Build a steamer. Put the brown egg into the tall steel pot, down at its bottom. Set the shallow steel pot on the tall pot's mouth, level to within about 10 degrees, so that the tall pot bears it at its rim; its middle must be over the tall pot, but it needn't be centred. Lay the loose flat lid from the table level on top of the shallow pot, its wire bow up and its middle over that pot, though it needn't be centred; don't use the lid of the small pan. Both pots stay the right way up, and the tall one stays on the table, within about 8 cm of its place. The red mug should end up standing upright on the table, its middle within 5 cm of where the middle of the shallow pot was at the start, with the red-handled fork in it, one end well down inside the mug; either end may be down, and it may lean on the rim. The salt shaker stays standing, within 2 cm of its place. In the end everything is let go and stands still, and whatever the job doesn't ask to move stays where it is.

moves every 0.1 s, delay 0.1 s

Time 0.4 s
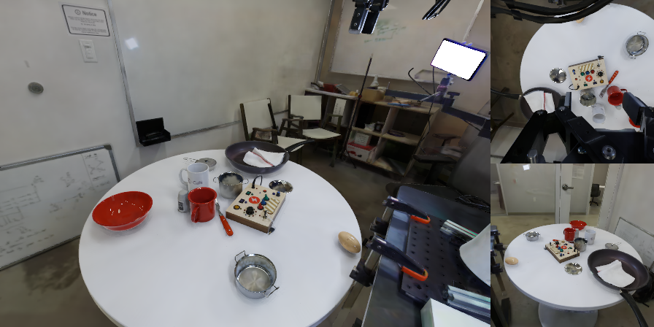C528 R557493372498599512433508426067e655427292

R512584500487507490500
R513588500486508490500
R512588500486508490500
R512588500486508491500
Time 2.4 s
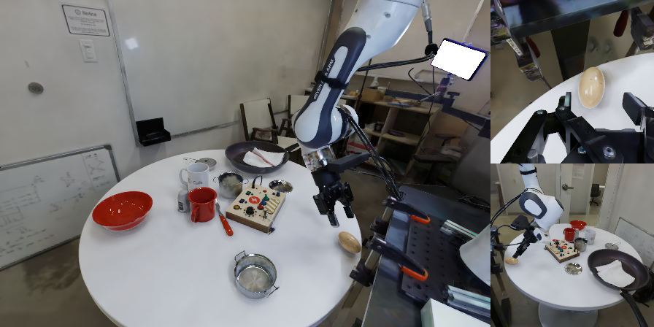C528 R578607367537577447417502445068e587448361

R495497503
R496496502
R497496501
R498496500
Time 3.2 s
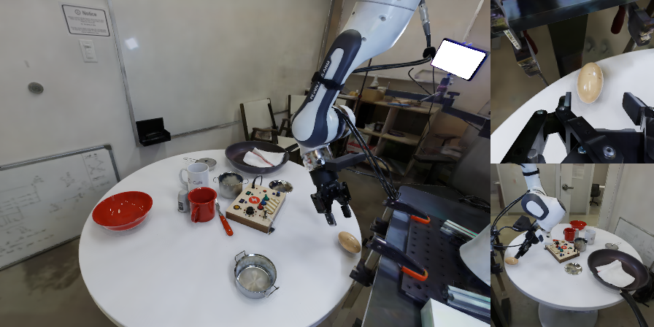C528 R576607368535576446416500446068e586449362

R499498499
R499499499
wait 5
R506508493501498500500
R512518487501496500500
R516527481501496500500
R519536478501496500500
R518537480501497500500
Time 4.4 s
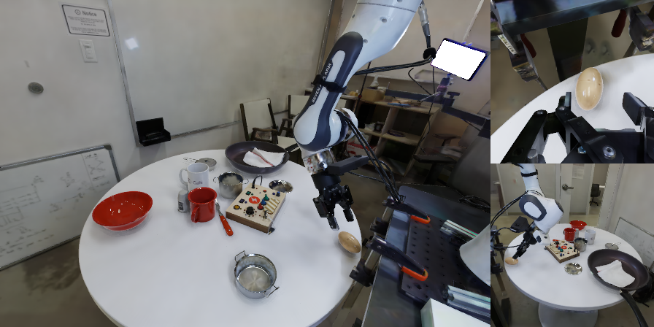C528 R578609364536576445417500445068e586450362

R516534484
R510525491
R506517496
R503512500
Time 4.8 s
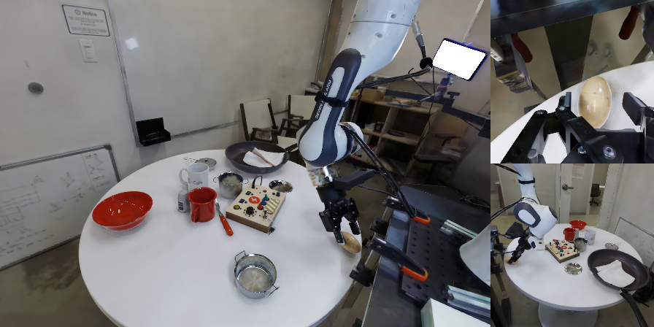C528 R582616359537575445417500444068e584454365

R502509501
R502509501
R502509501
R503508500501499501460
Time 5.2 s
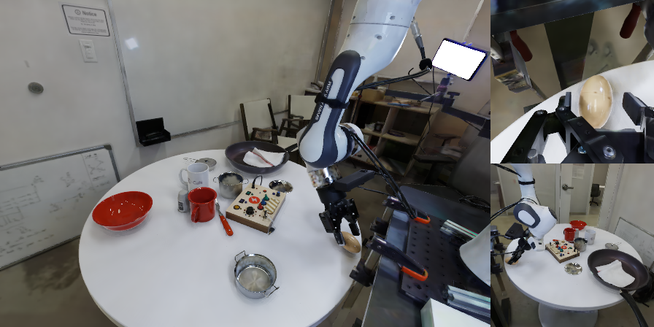C528 R582617360537576446417500444068e583455365

R503507499501499500460
R502504499501499500460
R501502500501499500460
R500500500500499500460
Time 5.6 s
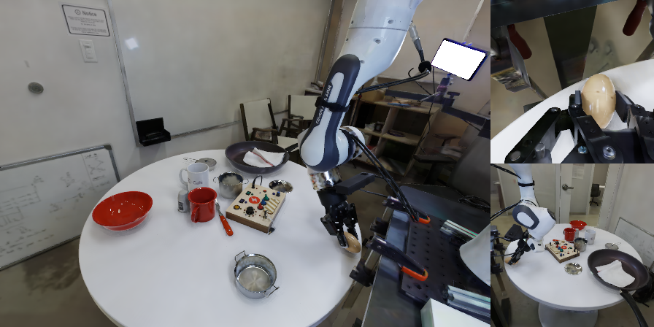C528 R582619359536576447418500443045e583456365

R501500500500499500460
R501500500500500500460
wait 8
R500488500
R500476500501500500490
R485461511504498502490
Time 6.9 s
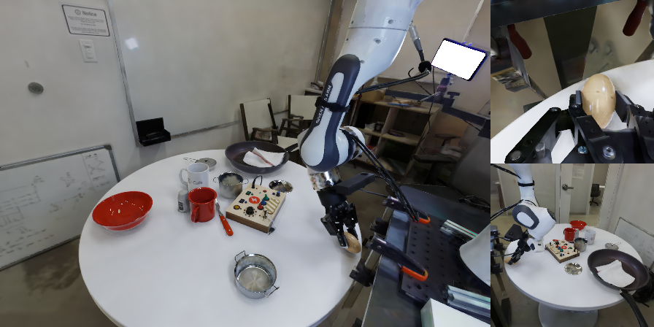C528 R582618359536576447418499443044e583455365

R469447521506497504490
R450441535509496506490
R438440542511495507490
R430446548512495507490
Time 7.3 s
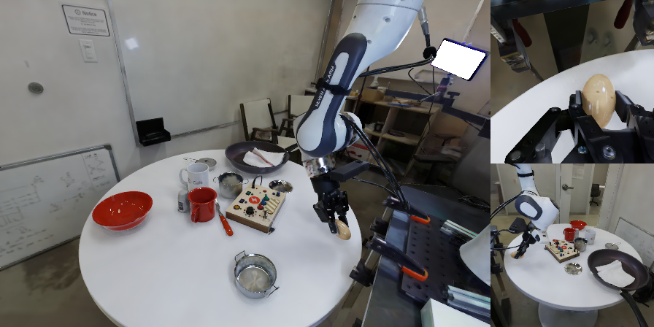C528 R573609366533582453420498440044e585448360

R427453550512495507490
R426460550512495506490
R427465550512495506490
R426468550511496507490
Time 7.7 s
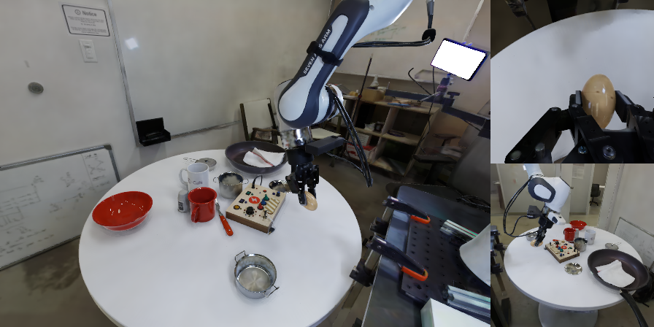C528 R553598379526590466424498435044e587442354

R426469551511496507490
R425471552511496507490
R424473553511496508490
R422479553510496508490
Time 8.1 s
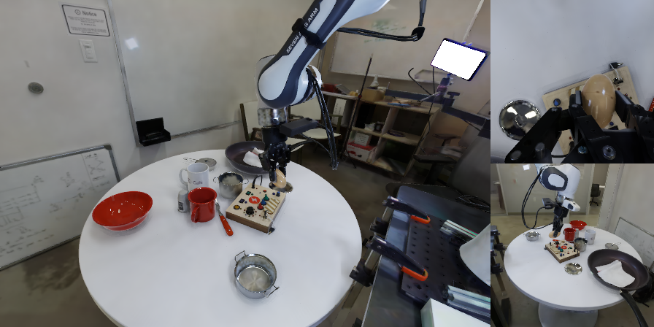C528 R529587396516597481429498430044e585443352

R420484554510496509490
R422498554510496509490
R424510553510495509490
R438529543508496507490
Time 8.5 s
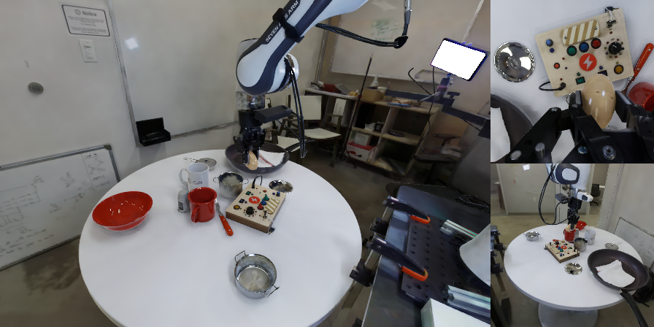C528 R507582411506600493433499426044e580449355

R451543534506497505490
R468544523503498502490
R479538517
R486522512
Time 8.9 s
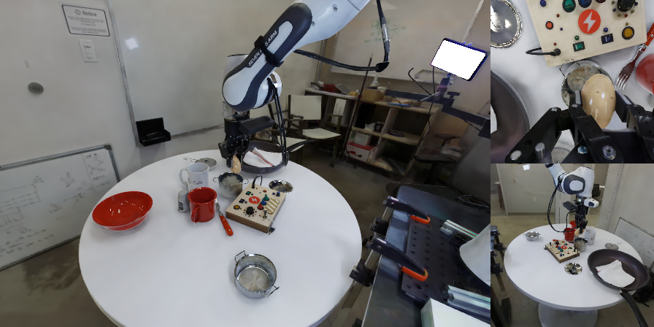C528 R495592419501600499435500424044e573460359

R489508510
R491499508
R493495507
R494495506
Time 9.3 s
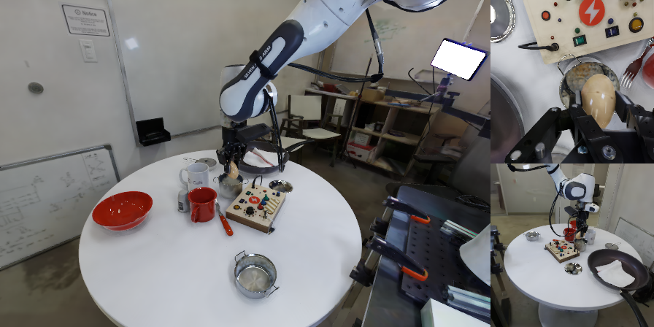C528 R493597420500600499435500424044e571465361

R496496505
R497498503
hold
hold
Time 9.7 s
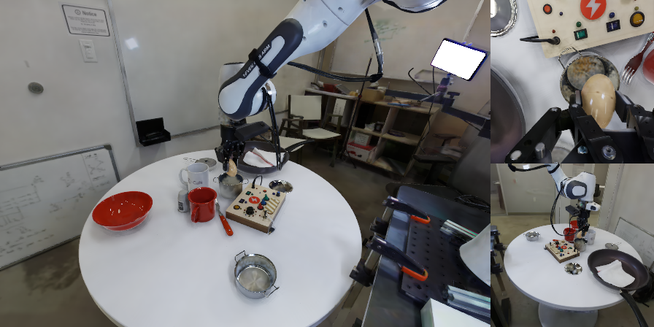C528 R492596422500600501435500424044e571466361

hold
hold
hold
hold
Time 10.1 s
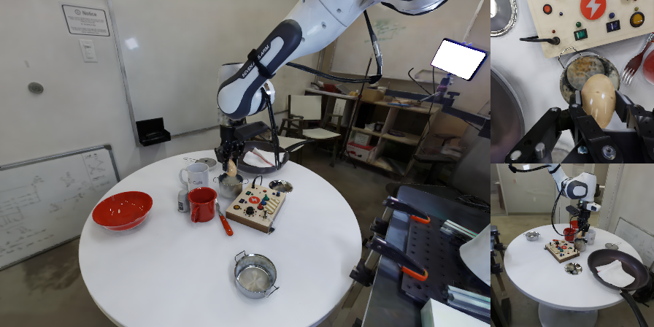C528 R492596422501600500436500424044e571467361

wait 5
R499508502
R498516505
R498523505
R498528505
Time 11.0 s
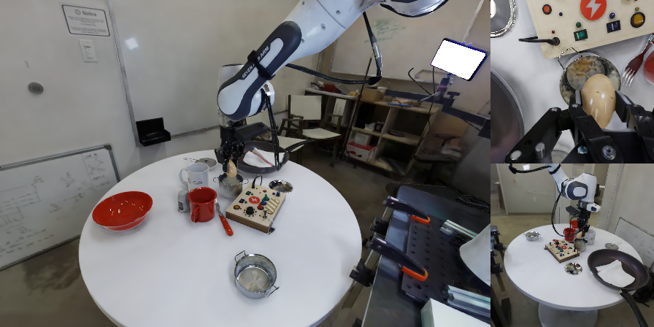C528 R492597422501600499435500424044e570467362

R497530505
R495530505
R494529505502500502490
R494527506502500503490
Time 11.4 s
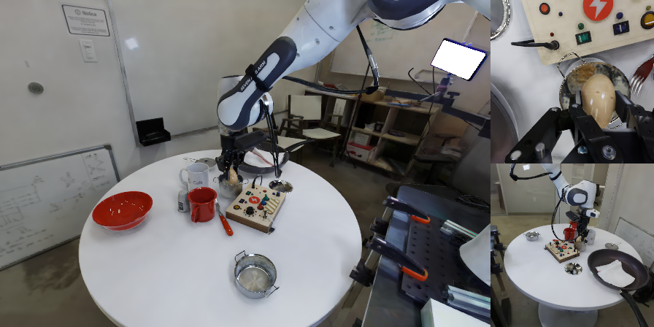C528 R493606422503600498435500424044e569473363

R494525506502500503490
R494522505502500502490
R496515503502500502490
R499509501502500502490
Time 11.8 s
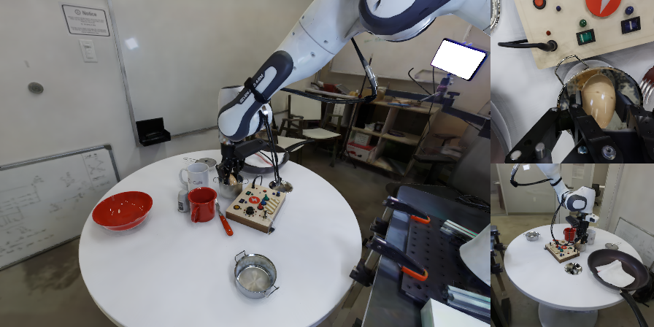C528 R493613422502600498435500424044e568478364

R499504501502500502490
R498501502502500502490
R498500502502500502490
R498501501
R499501501
hold
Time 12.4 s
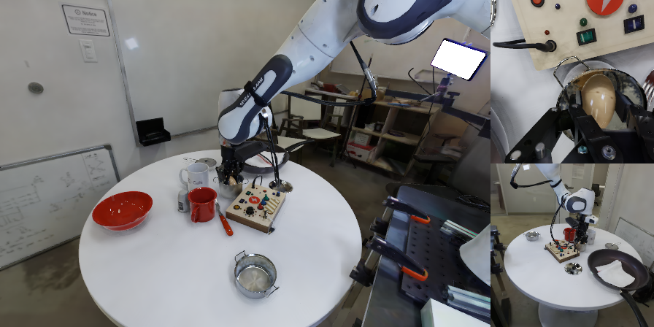C528 R493614422502600498435500424044e567479365

hold
hold
R502501499
hold
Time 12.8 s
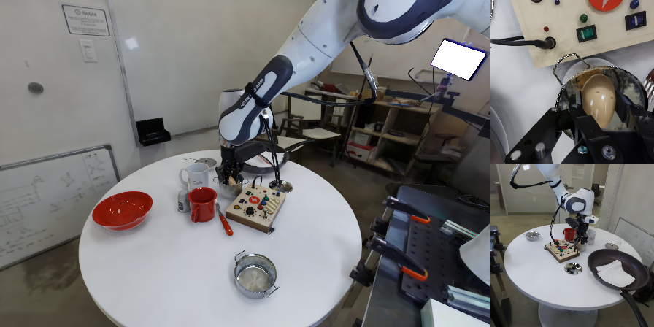C528 R492615422500600500435500424044e567479365

hold
R501498500
R501498500
R500498500
R501498500
R501498500
R501498500
R501498500
R501498500
R501498500
hold
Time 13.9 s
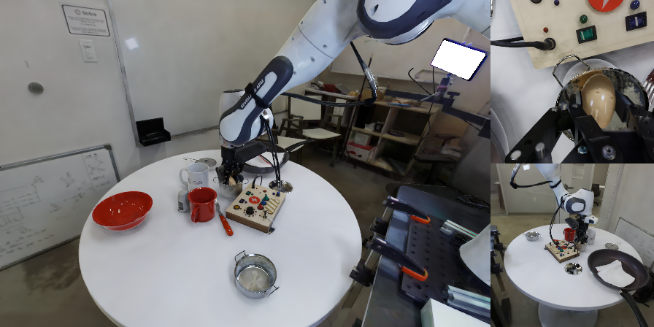C528 R492615422500600500435500424044e567479365

hold
hold
hold
hold
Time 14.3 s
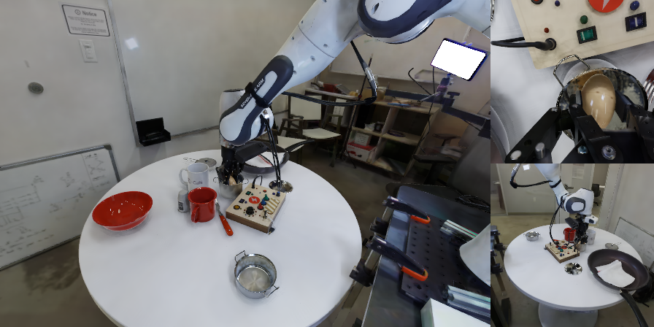C528 R492615422500600500435500424044e567478364

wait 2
R500500500500500500514
R500500500500500500508
R500500500500500500508
hold
